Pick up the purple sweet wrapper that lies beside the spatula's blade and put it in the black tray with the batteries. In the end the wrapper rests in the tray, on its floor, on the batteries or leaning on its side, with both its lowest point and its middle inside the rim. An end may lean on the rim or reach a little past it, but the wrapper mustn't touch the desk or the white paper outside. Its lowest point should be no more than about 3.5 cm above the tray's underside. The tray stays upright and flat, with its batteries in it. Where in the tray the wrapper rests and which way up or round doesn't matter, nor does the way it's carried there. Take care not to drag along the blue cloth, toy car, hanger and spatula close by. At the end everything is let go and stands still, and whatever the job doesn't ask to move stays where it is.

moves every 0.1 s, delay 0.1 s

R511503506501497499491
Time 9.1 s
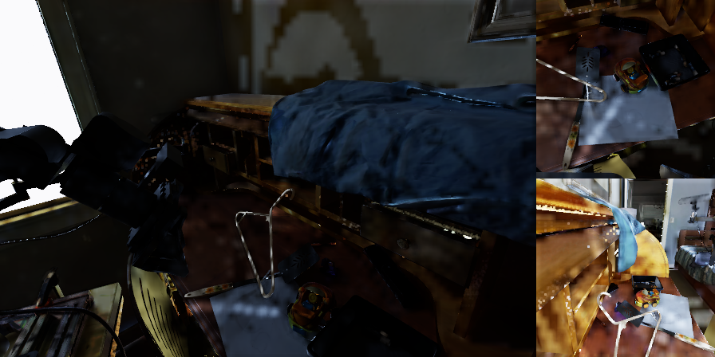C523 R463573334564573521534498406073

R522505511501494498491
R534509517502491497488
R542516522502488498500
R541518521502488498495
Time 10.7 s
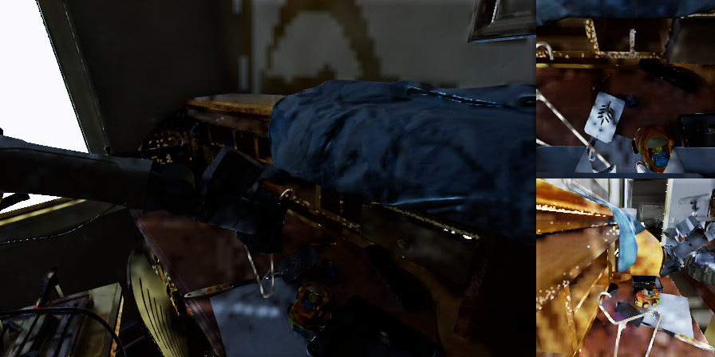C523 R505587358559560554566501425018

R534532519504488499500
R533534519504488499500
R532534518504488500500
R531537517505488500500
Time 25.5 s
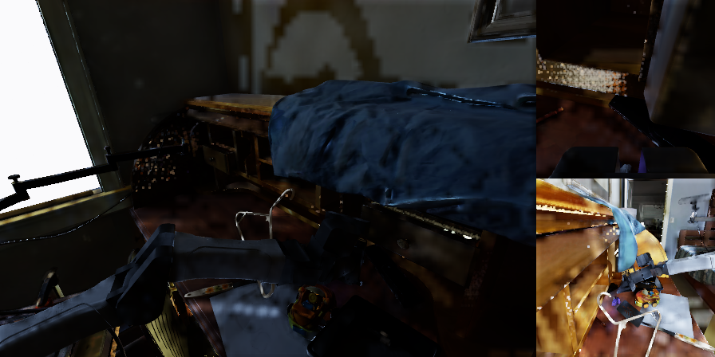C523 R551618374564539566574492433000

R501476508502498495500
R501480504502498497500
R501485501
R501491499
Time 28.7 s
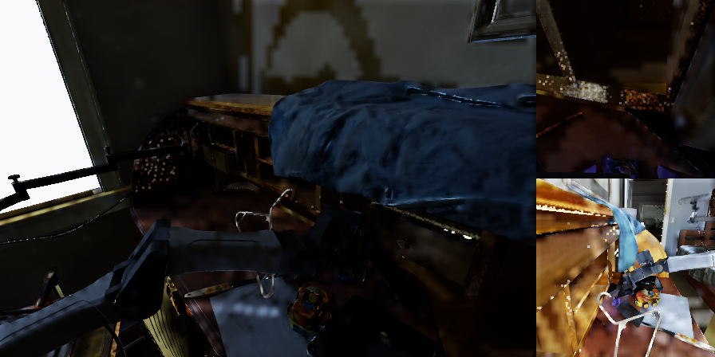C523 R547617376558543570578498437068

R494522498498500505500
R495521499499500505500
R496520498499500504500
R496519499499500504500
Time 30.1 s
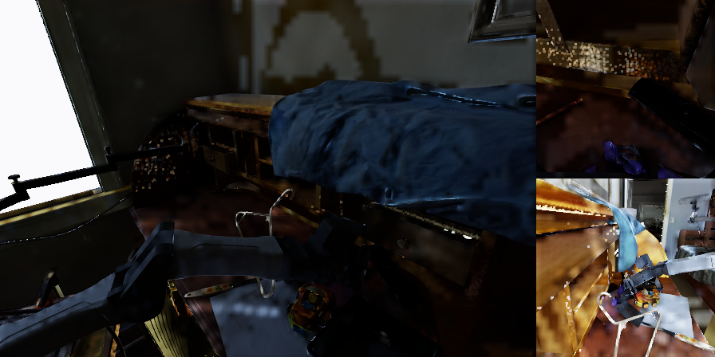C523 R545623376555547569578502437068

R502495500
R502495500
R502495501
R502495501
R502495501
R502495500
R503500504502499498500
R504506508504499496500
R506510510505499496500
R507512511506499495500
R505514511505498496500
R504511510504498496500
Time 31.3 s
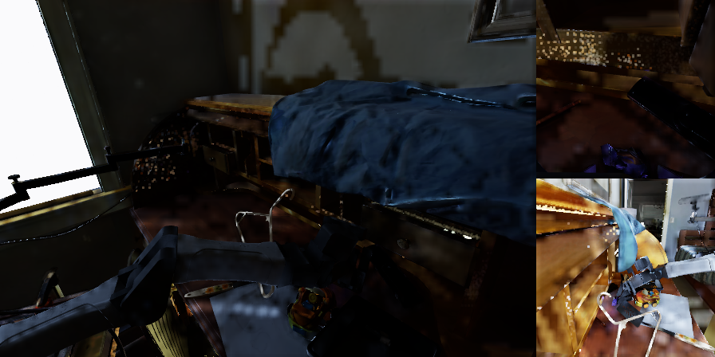C523 R546627377556544571578503437068

R504505509504498496500
R505503509504499496500
R504503508503499497500
R503506507502499497500
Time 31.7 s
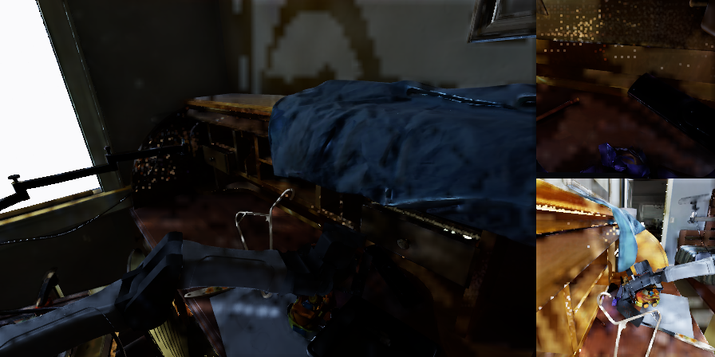C523 R547629378556540572578503437068

R502508506
R501508505
R500508505
R499508504
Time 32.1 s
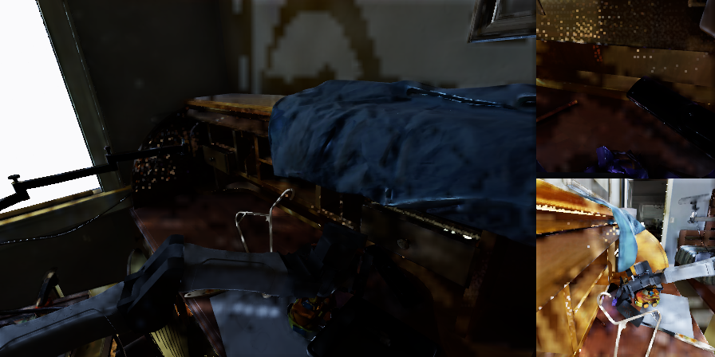C523 R548629378557539572578502438068

R499508504
R499508504
R499507504
R498507503
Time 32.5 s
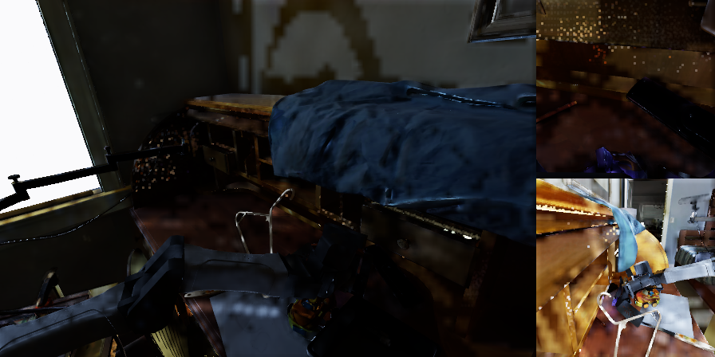C523 R548629379557538573578501438068

R497507503
R497507503
R497507502
R497507502
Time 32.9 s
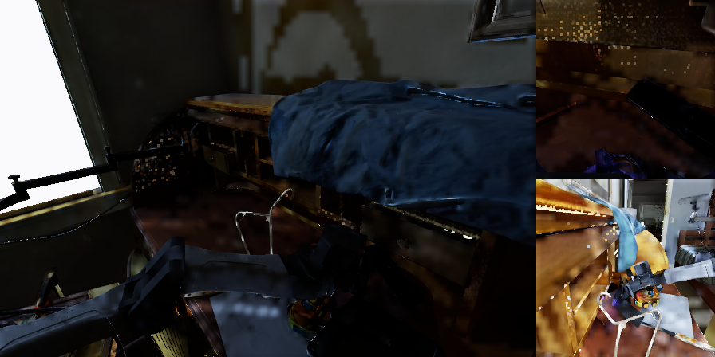C523 R549629379557537573578501438068

R496507502
R496506502
R496507502
R496507501
R497506501
R497506501
R497506501
R497506501
R497506501
R497506501500500502495
R497506501500500502495
R497506501500500502490
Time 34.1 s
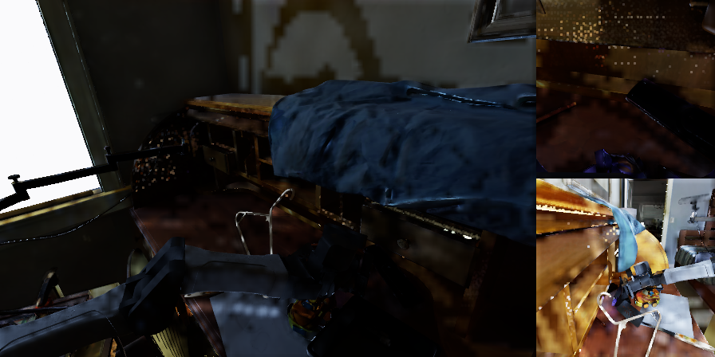C523 R549629379558537573578501438061

R496505501500499503490
R496505501500499503495
R495505502500499503490
R495505502500499503490
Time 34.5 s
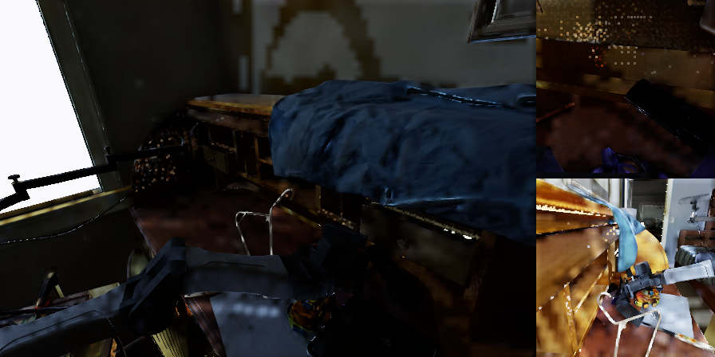C523 R549629379558536573578500438050

R496505501500499503490
R496505501499499503490
R496505501499499503495
R496505501499500503495
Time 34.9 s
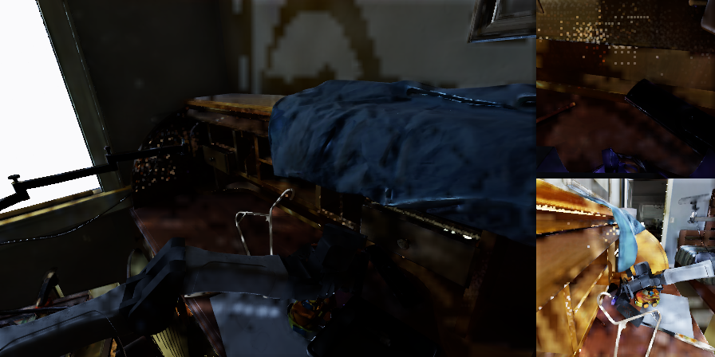C523 R549629379558536573578501438048

R498496501500500501495
R499488501500500500505
R500483502500500499500
R501478502
R501477502501499498500
R501476502
R501476502
R501476502
R501476502
R501476502
R501476502
R501476502
R501477502
R501477502
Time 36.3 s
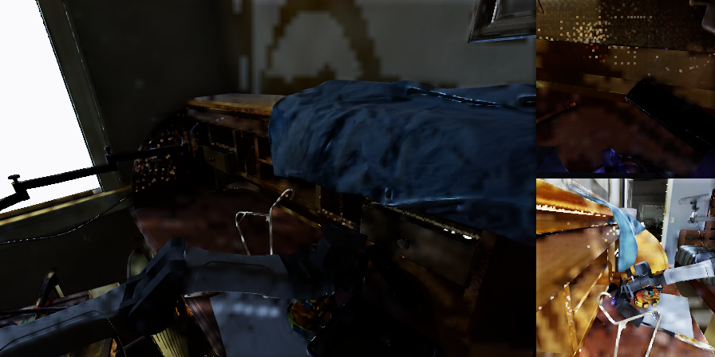C523 R548629379557537573578502438048

R503478501501500497500
R505478500501500496500
R506479499501501495500
R508479498501501494500
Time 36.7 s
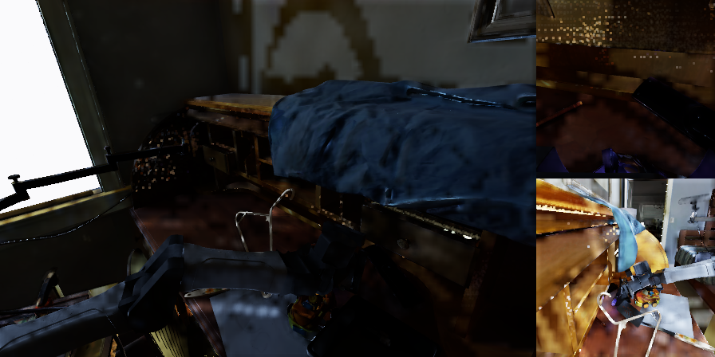C523 R546629380555539574579504439048

R509480497501501494500
R511480495501502493500
R512481493501502493500
R500500500500500500500
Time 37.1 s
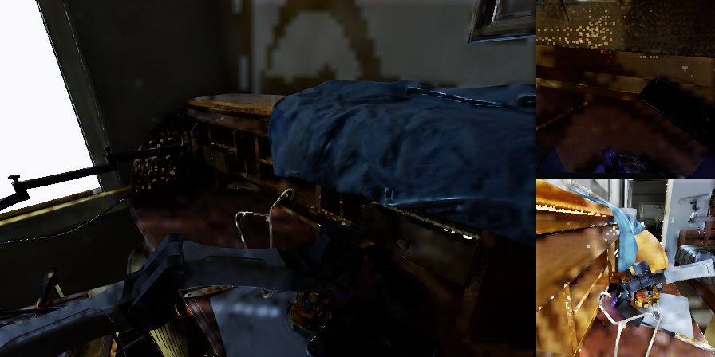C523 R546628382554540574580504440048

R500500500
R499503500
R500504499
R501503499
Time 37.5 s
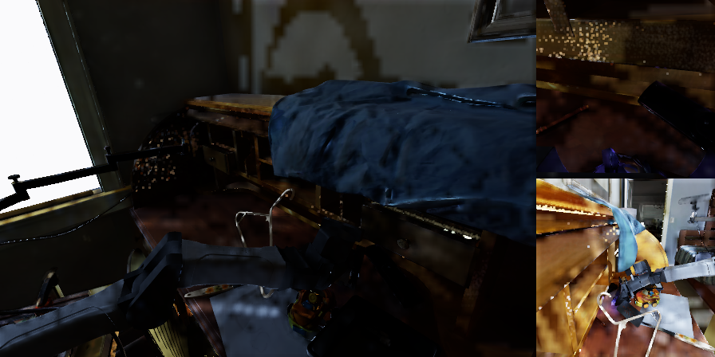C523 R546627382554540574580504440048

R501503499
R502502496
R502503493500501500500
R502503493
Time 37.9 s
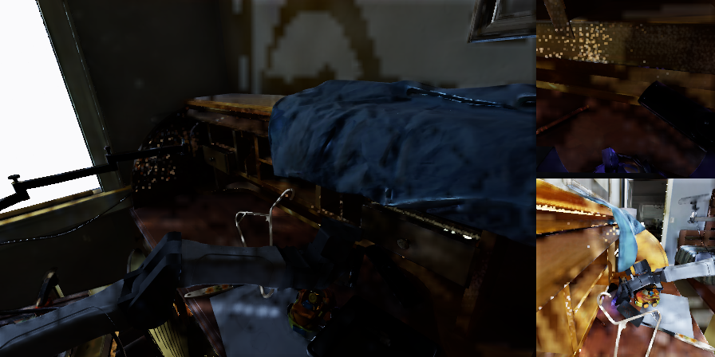C523 R545626382554540574580505440048

R501503493
R501501492
R500499492
R501498492500501499500
R501500492
R503501493
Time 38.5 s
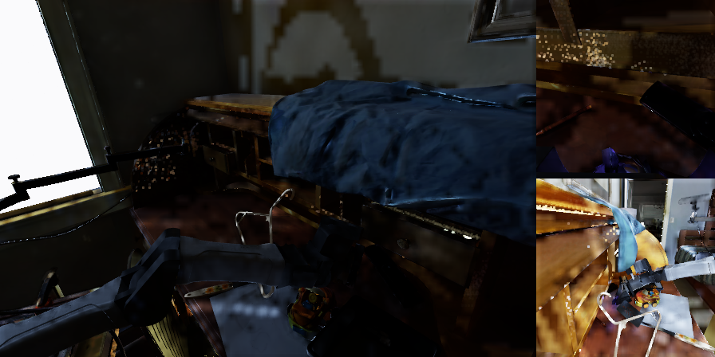C523 R544625382553541574580506440048

R505502493
R505502493
R505502493
R505502493
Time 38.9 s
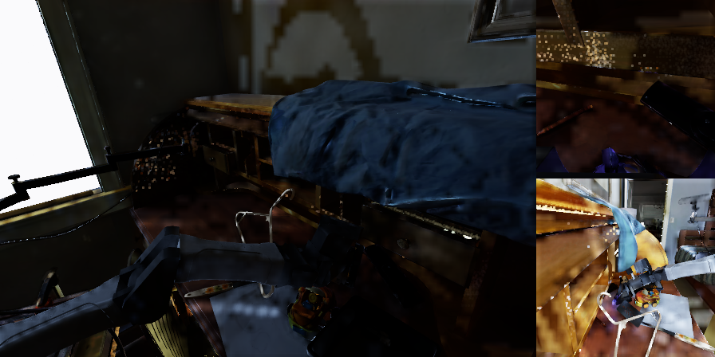C523 R544626381553541574580505440048

R505499494
R504497496
R502499499
hold
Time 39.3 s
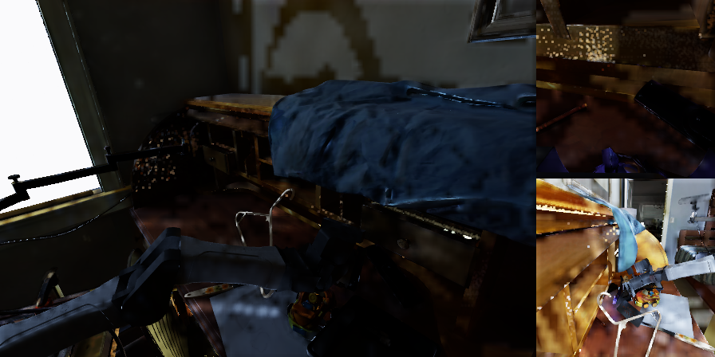C523 R546626379555539574579504439048

R499500502
R499501502
R499500502
R499500502
R499500502
hold
R499501502
hold
R495498501
R492496500500499502500
R489487499
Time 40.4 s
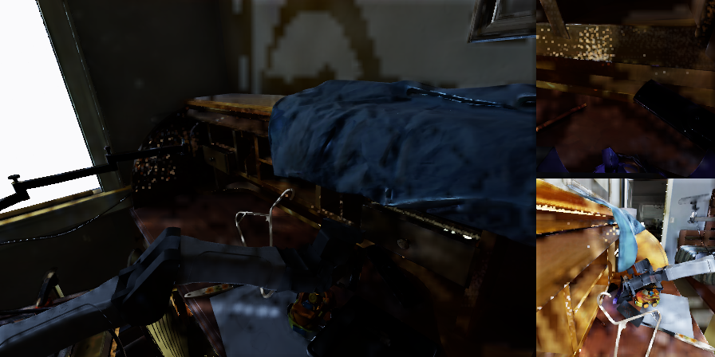C523 R544626379554541574579505439048

R491477499501499499500
R492468496501499497500
R496463493501499495500
R502462485501500493500
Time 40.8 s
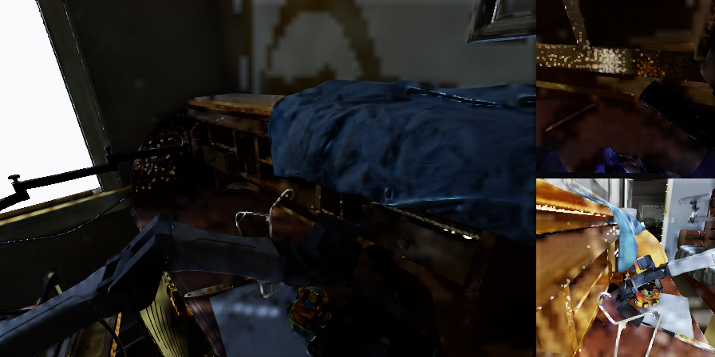C523 R541618378554541574579506439048

R506466477500501493500
R512477464499503494500
R516486453497505494500
R514496457497505496500
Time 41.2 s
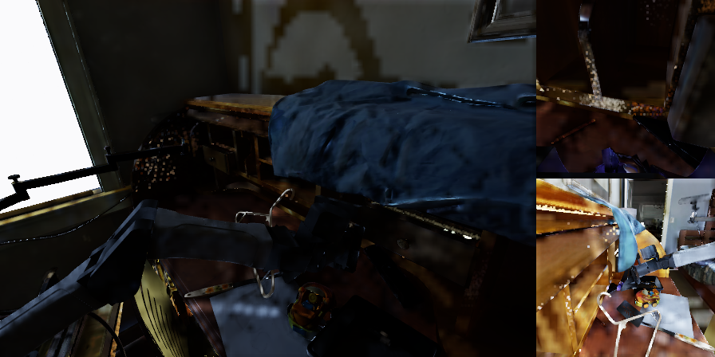C523 R544606372558536573579499438048

R512503457497505497500
R511504460496504497500
R510503462496503497500
R510502458496503497500
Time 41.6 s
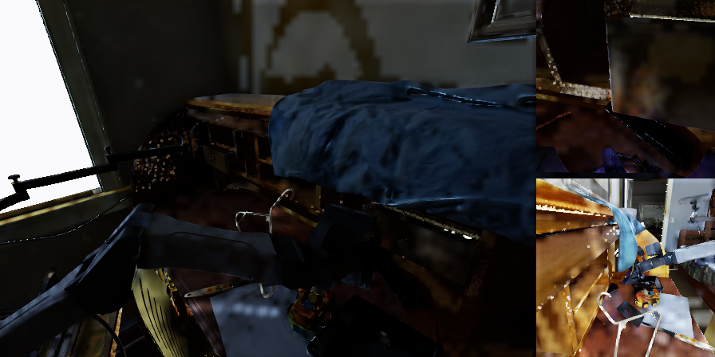C523 R548607359563536569575495434048

R510504454496504497500
R508505456497504498500
R505509455497503499500
R503512456496503500500
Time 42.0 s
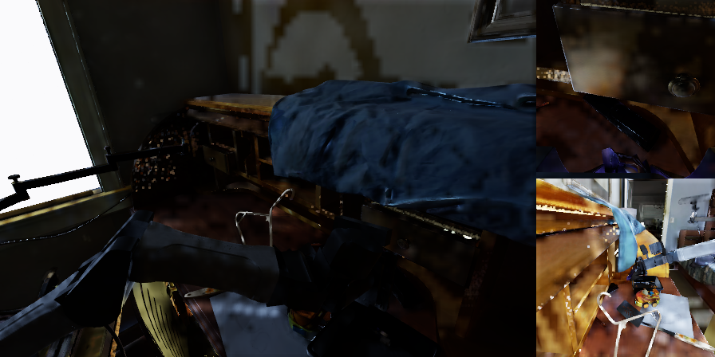C523 R552607345567536564571491430048

R501511466497502500500
R496518468497501503500
R491526469498501506500
R491523478498500506500
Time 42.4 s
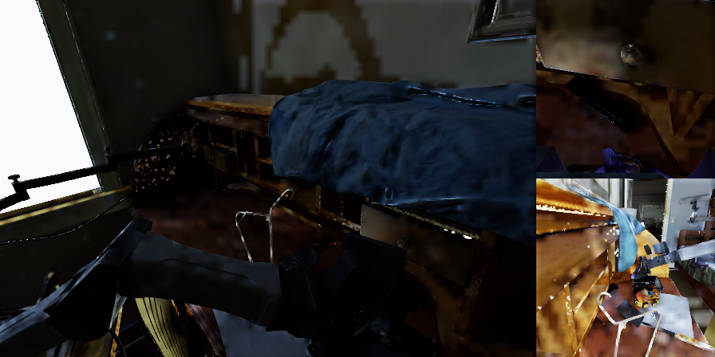C523 R553610335569538561569489429048

R487528480499500508500
R485529484499500509500
R483532487499500510500
R482531490499500511500
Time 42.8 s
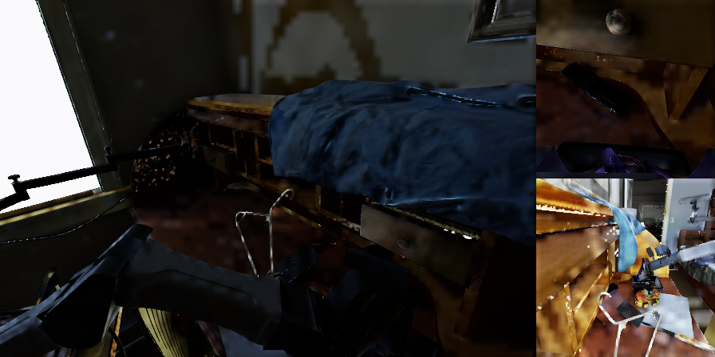C523 R551615330568541561569492428048

R484527491500500510500
R484525492500500509500
R485524493500500509500
R485523493500500508500
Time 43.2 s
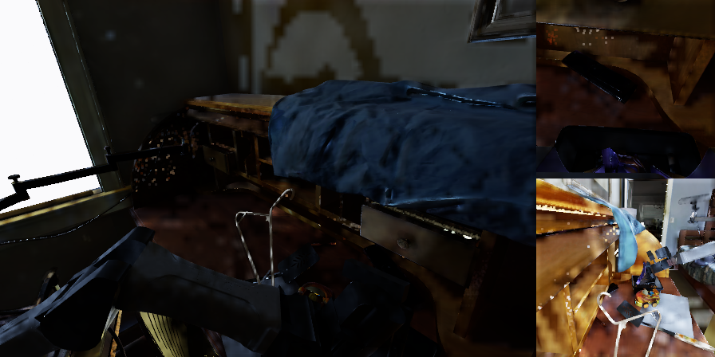C523 R548620329566545560569495428048

R488517493500500507500
R488517494500500507500
R489516494500500506500
R488518494500500507500
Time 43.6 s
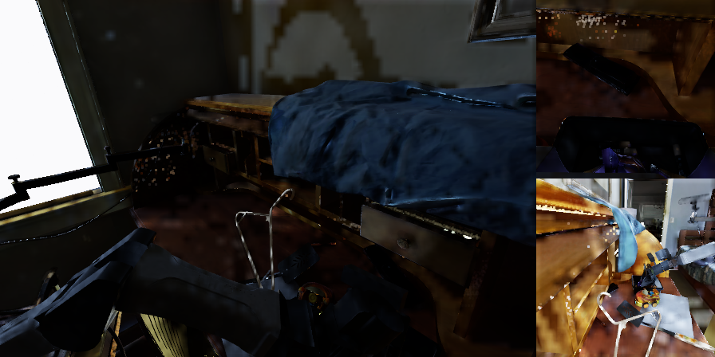C523 R547622329565546561570496428048

R488518494500500507500
R490515494500500506500
R490514494500500506500
R490514494500500506500
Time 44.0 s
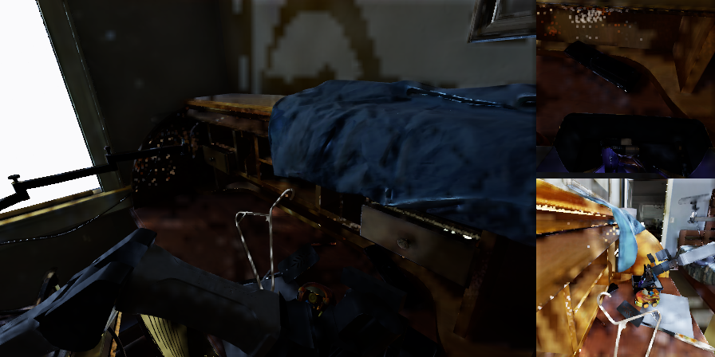C523 R546623329564547561570497428048

R491513495500500505500
R494509497500500504500
R497505500
hold
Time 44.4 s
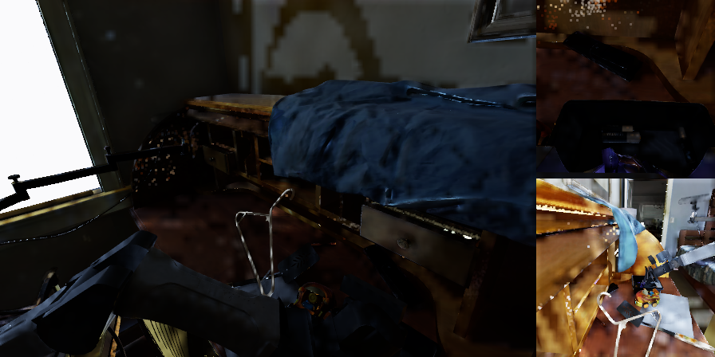C523 R543626327562550560570501428048

R501500502
R502499502
R502499502
R502499501
R502499501
R502499501
R502499501
R502499501
R502499501
R502499501500500499514
R502499501500500499511
